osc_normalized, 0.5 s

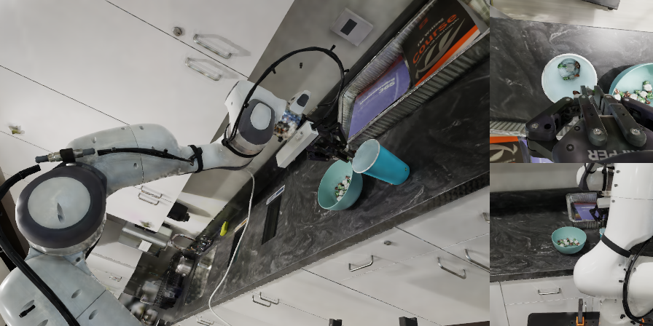R 594 -39 147, -3 0 -100, -15 99 1, 18. Camera 73 -539 541, 57 80 -21, 24 -40 -88

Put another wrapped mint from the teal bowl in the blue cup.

[-0.004, -0.103, -0.058, -0.008, -0.001, -0.042, 1.00]
